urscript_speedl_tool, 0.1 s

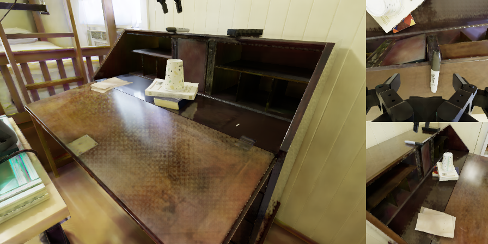R -45 -40 906, 25 94 23, -67 0 74, 85. Camera 294, 1 47 88, 100 -2 0

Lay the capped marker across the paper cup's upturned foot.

speedl(in_tool([-0.045, 0.031, -0.013, 0.00, 0.23, -0.04]), a=5)
rq_move(1)
